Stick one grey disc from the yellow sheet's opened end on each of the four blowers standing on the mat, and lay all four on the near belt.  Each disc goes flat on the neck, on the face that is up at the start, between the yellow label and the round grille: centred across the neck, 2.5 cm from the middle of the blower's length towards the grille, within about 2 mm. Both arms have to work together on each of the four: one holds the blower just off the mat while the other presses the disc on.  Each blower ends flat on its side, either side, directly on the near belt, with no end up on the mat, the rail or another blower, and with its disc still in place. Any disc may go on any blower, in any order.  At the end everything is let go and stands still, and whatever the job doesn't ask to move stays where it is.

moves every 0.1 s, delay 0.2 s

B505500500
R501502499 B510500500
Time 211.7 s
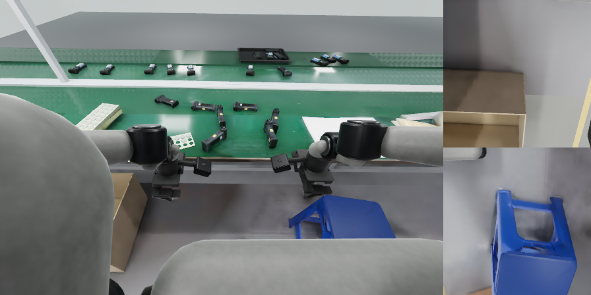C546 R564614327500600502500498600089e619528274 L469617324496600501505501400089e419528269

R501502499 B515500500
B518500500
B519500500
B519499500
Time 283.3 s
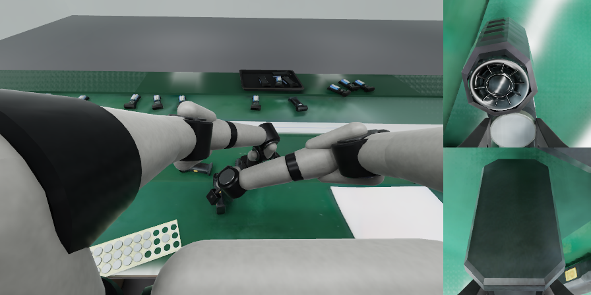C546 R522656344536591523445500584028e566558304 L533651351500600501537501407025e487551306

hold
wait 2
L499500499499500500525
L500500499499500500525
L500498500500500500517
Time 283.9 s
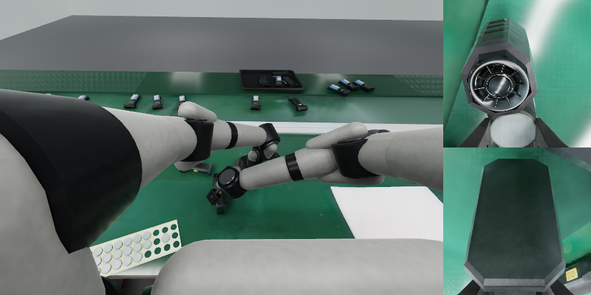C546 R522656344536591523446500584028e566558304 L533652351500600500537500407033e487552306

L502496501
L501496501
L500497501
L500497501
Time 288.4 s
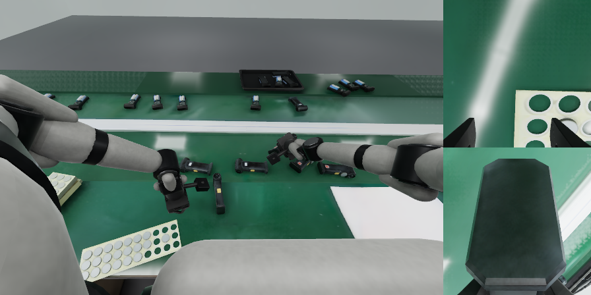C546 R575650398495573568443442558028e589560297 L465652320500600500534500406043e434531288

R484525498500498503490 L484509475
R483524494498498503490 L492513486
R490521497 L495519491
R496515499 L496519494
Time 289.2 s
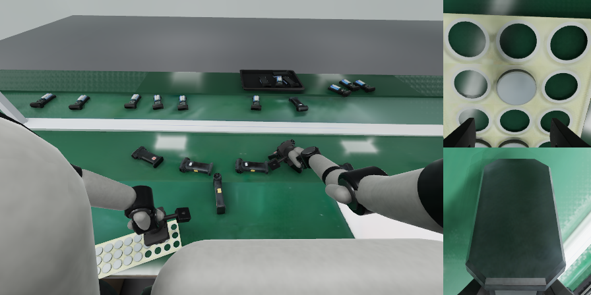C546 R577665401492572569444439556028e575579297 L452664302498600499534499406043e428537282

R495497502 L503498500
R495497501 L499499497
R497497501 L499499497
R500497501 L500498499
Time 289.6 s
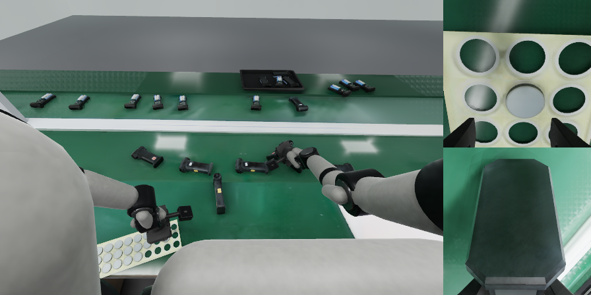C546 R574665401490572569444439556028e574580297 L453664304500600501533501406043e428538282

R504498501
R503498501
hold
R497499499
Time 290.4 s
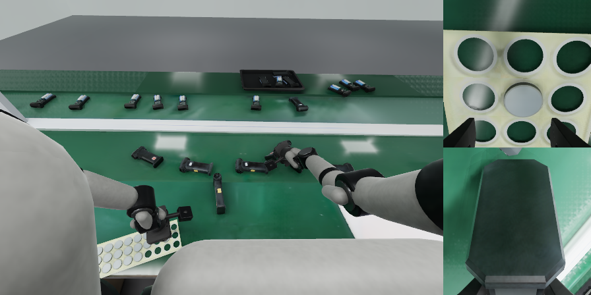C546 R574665401490572569444438555028e574580297 L453664304500600501533501406043e428538282

R497499499
R502498501
R502498501
hold
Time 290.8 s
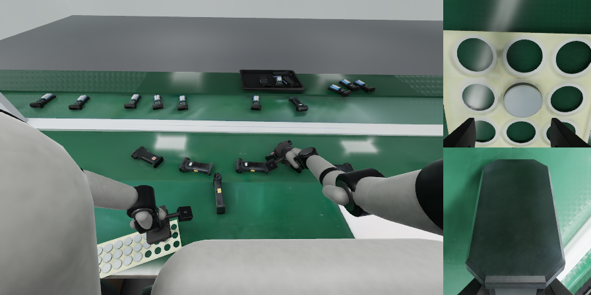C546 R574665401490572569444439555028e574580297 L453664304500600501533501406043e428538282

R497500499
R498500499
hold
hold
hold
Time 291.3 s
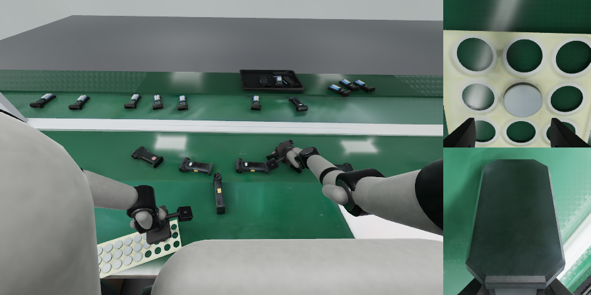C546 R575665401491571569444439556028e574580297 L453664304500600501533501406043e428538282

hold
R500498500
R500498500
R501498501501500500517 L501504498
R502497501501500500517 L501509496
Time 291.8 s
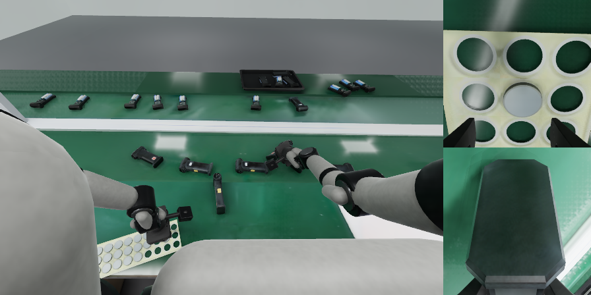C546 R574665401490572569444439556028e574580297 L453664304500600501533501406043e428538282

R501498500500500500516 L502512495
R498500499 L502512498
L504510501
L504508503
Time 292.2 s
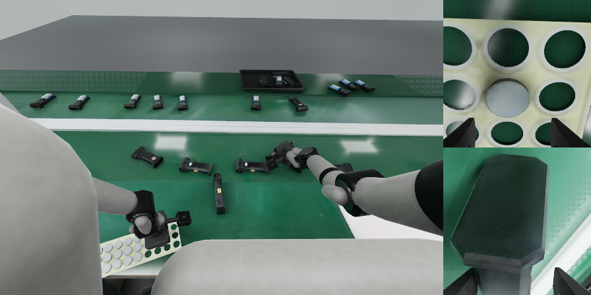C546 R575664401490571569444438555043e574580297 L452668300498600499534499406043e428540282

R501500495 L503504503
R505500492 L504500504
R517498490 L504499504
R529496490501503498500 L504499504
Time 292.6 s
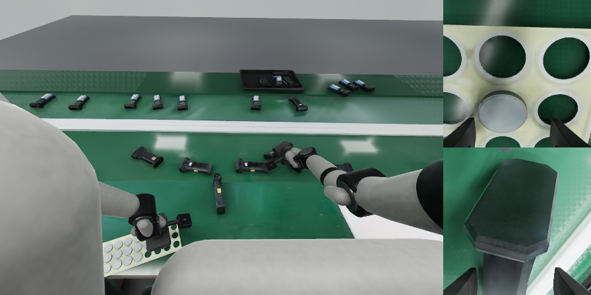C546 R571665400487571569444438554043e576580296 L452671300498600499534499406043e428543282

R525489490 L504499504
R521484489e538497476 L503499504
R518477490e537495476 L502499502
R519475492499502498500
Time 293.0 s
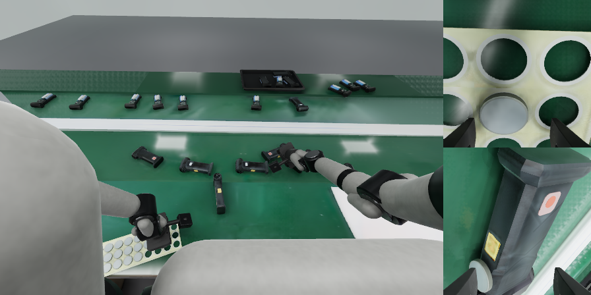C546 R576662397488571570444437554043e586577292 L453671301499600499534500406043e428543283

R515483493
R510488496
R507495497
R505498499
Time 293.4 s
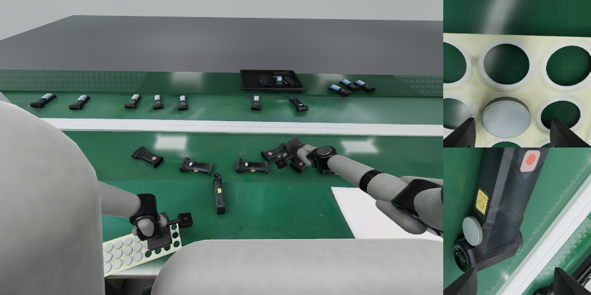C546 R580653395489571570444437554043e596575286 L453671301499600500534500406043e428543283

R505499499
R504500499
R504500499
R504499499
R503499499
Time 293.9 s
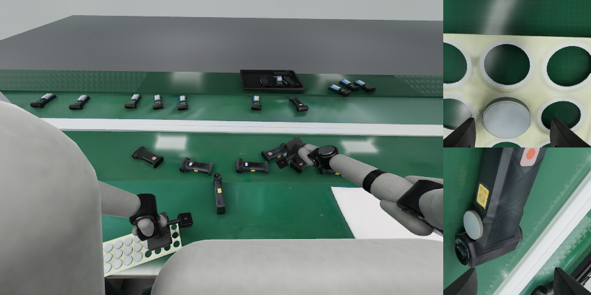C546 R581652394489571570444438554043e598574285 L453671301499600500534500406043e428543283

R502500499
hold
hold
hold
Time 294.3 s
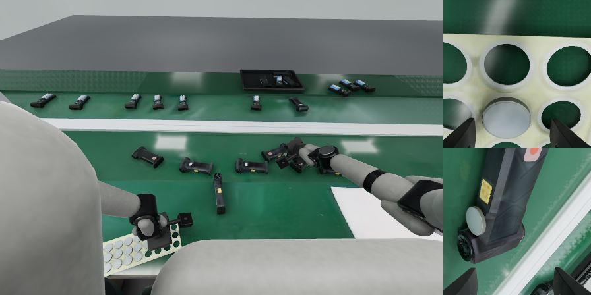C546 R581653394490571570444438555043e598574285 L453671301499600500534500406043e428543283

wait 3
R500498500
R500498500
hold
L499495499
L498492498
L501493503
L503495508
L502499505
L500502501
L500502498
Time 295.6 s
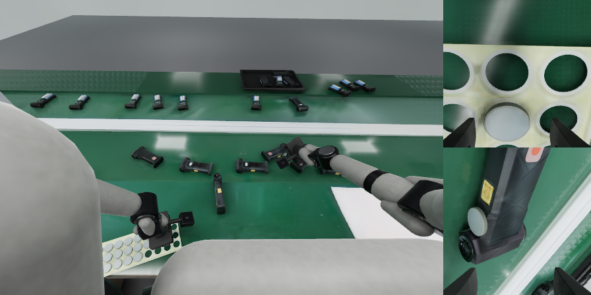C546 R582653394490571570444438555043e598574285 L454670302500600501533501406043e429543283

L499501497
hold
hold
hold
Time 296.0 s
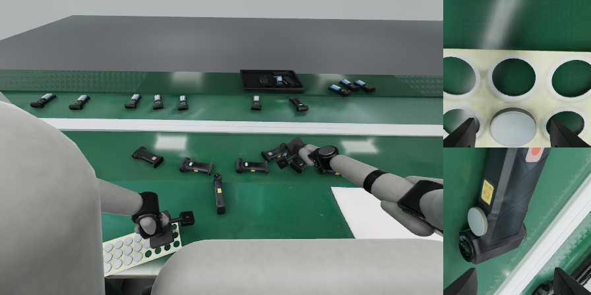C546 R582653394490571570444438555043e598574285 L454671302500600501533501406043e429543283

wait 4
R493498496500498498511 L500499500499500500495
R487497491499496497511 L500499500500500500495
R475496482498492494506 L500498500500500500492
R471495476497490492500 L500498500500500500492
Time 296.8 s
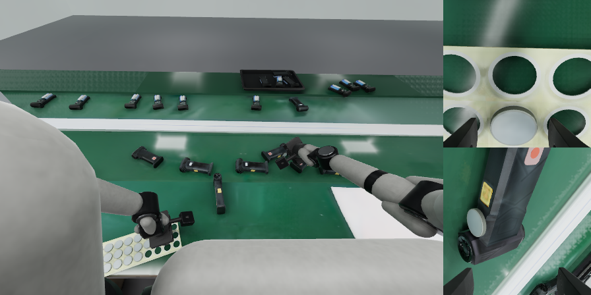C546 R579652393490571569442439554050e599574284 L454671302499600500533501406040e429543283

R461493469497487490500 L500499500500500500492
R457490467497485488500 L500499500500500500492
R453488466497484487500 L500498500500500500492
R453486469498484487500 L501498500500500500492
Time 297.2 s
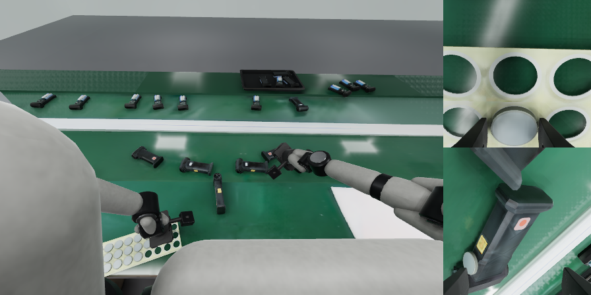C546 R564652381487576563428449547053e603571281 L454671302499600500533501406028e429543283

R453486469498484488500 L498495500500500500492
R452487468497484488500 L495492499500500500495
R451487468497483487500 L496487499500500500495
R448488468497482488500 L495482500500500500506
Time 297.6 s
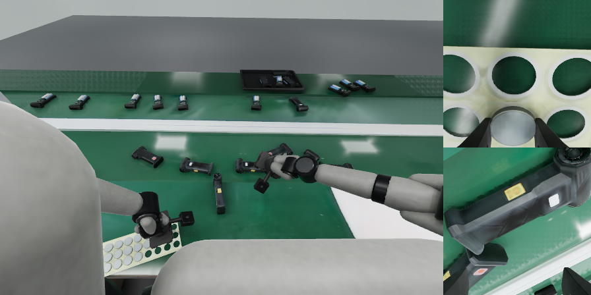C546 R544649366488582556412465531053e604567281 L454670302499600500533500406025e429543283

R443487467497482489500 L494471503
R443487467497483489500e480495520 L494463506
R446487469498483489500e477495521 L487460527501498500500
R448485473498484490500 L481461542
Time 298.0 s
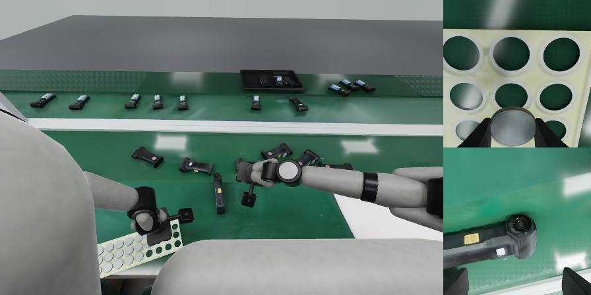C546 R525647351491587548402483512053e601566285 L454663303500600500532500405025e428536282

R459487480499487492500 L477462553501497501500
R467490483499490495500 L480462559502497501500
R477494487499493496500 L493468560502497501500
R483495490499494496500 L506474559501497500500
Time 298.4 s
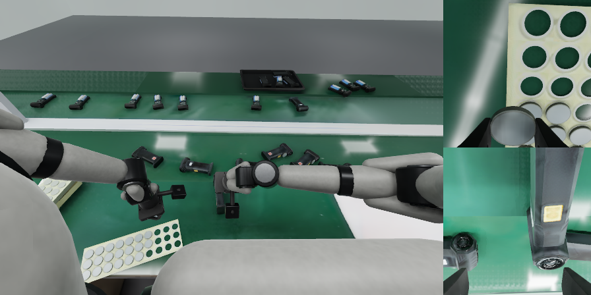C546 R508643340494590544400496494053e592566291 L447649317500600498536498407025e428526280

R489496495499496498500 L527483558
R496497499 L537490553500499499500
R501499502 L543496547499499499500
R501499502 L545501540498499499500
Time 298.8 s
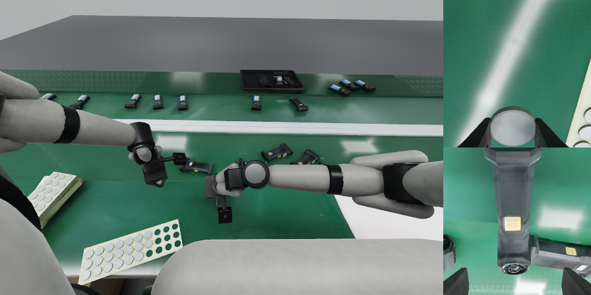C546 R502642336494590542401499488053e588567293 L449639342499600501541501409025e434525287

R501499502 L538503530
R501498502 L532502524500500500500
R500498501 L519501516
L512500510
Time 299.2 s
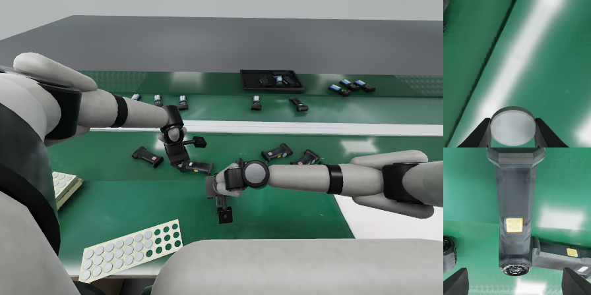C546 R502642336494591542401499488053e588566293 L465639358500600500543500410025e445530297

L504500504
L501499502
hold
hold
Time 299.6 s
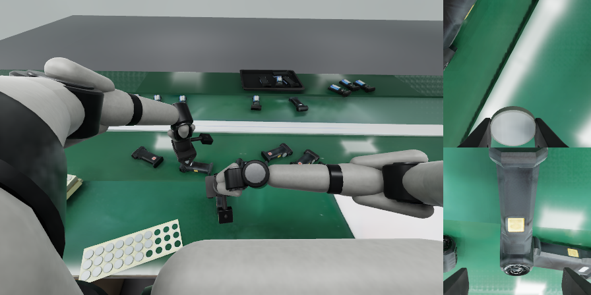C546 R502642336495591542401500488053e588566293 L469639362500600500543500410025e450533300

hold
hold
hold
hold
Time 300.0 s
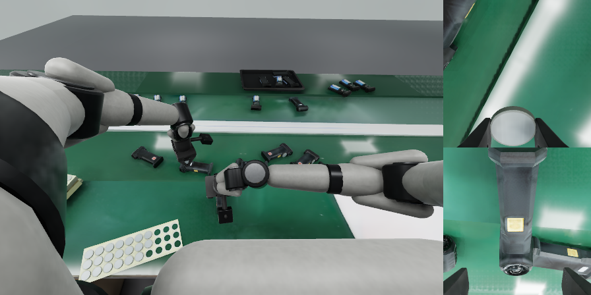C546 R502642336495590542401500488053e588567293 L469639362500600500543500410025e450533300

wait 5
R500505501
R500511501
R499523500
R497532497
R497534495
R497529495
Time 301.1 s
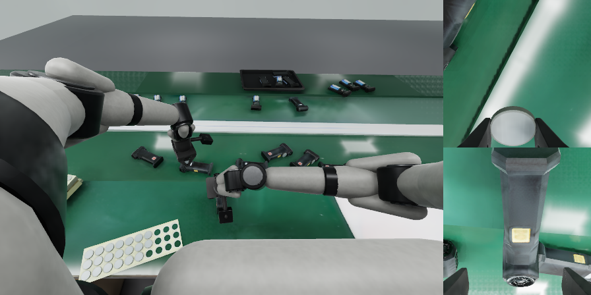C546 R503648338496590543401501488053e586569293 L469639362500600500543500410025e450533300

R496518498
R496511498
R496505499
R497501499
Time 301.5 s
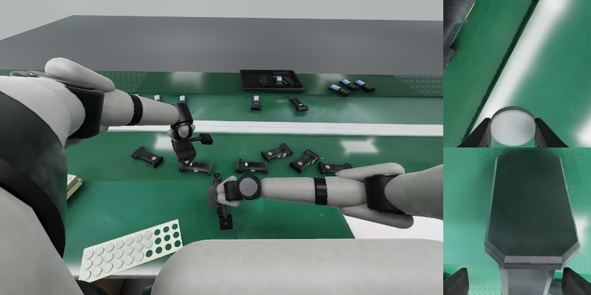C546 R503659337496591542401501488053e583574292 L469639362500600500543500410025e450533300

R497499499
R498499499
R497498499
R498499499
R498499498
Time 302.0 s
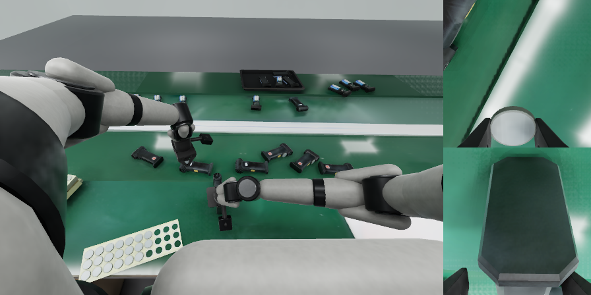C546 R503660337496591542401501488053e583575292 L469639362500600500543500410025e450533300

R499499499
hold
R500498500
R500498500
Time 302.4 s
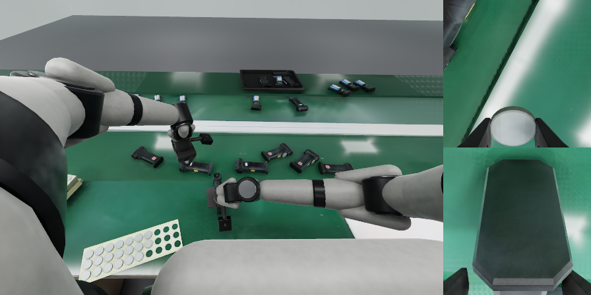C546 R502660336495591542401500488053e583575292 L469639362500600500543500410025e450533300

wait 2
R500499500500501500460
R500499500500501500460
R500499500500500500461
R500498500500500500473
R501498500500500499473
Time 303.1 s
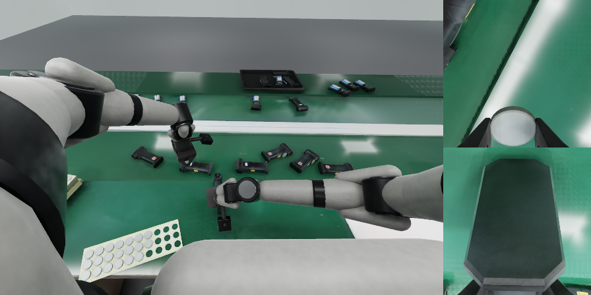C546 R502660336495590542401500488028e583575291 L469639362500600500543500410025e450533300

R501498500500500500473
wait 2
R499498500
R499498500
R499498500
hold
R500492500
R500486500
R500476501500503499490 L498498505
R502469504501505499490 L495498510
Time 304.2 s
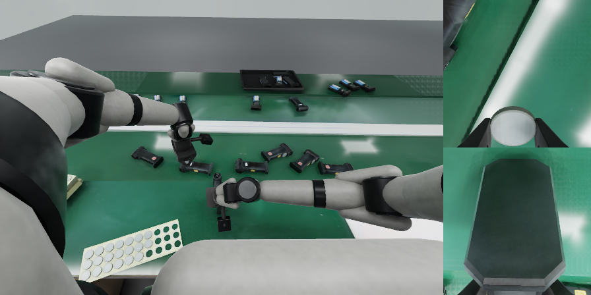C546 R501658335494590542401499488028e583574292 L469639362500600500543500410025e450533301

R499474506501512500490 L492497523
R499484509501520500490 L492498531
R498493511500526500490 L505498531
R492497507499528502490 L520500524
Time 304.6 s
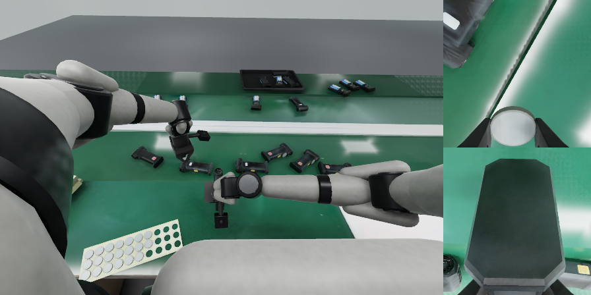C546 R502650336501590544400501499028e584573292 L465639368499600500543501410025e453534302

R491497508499529502490 L542501512
R493497509500529501490e471511503 L554502503
R493497509501529500490e468506506 L555501494
R491496509501529500490 L550501490
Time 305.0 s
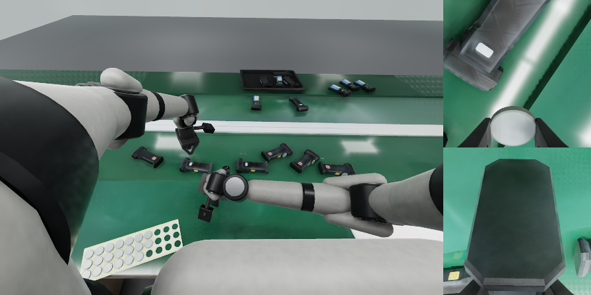C546 R501650339516591539408500538028e577580290 L473639377499600500543501410025e463538306

R490497507501525501490 L543501481
R491500505500523502490 L538501476
R495506505500518501490e474494507 L531501469
R496511505500513501490e476491508 L521501466
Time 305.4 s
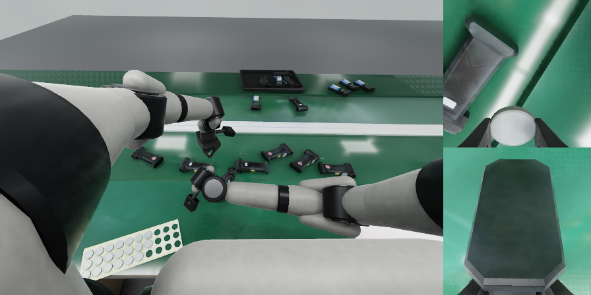C546 R499650342530590531428500570028e565584292 L493639372500600501543501410025e469539307

R496510505501506500490 L514502463
R496507504 L507502464
R496503501 L506505470
Re496489507 L507508476
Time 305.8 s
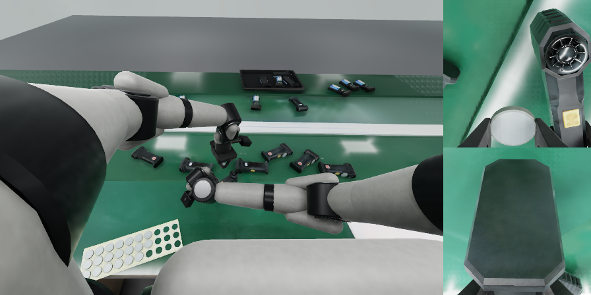C546 R498655343535590526440500580028e558583293 L505640358501600501542501409025e466540306

R499498502e496485510 L503509487
R499495505 L500509494
R499495505 L499504499
R499497503 L498501501
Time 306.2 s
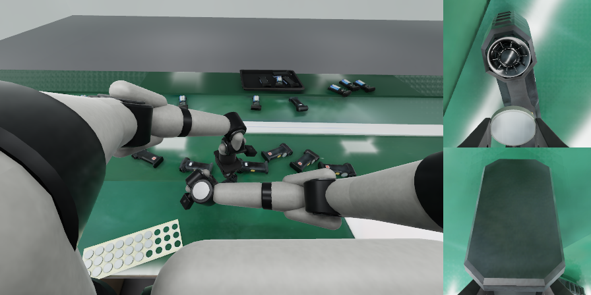C546 R498656342534591525440501580028e556581294 L508643350501600500542500409025e463543306

R500498502
R500498502
R500498501
R500498501
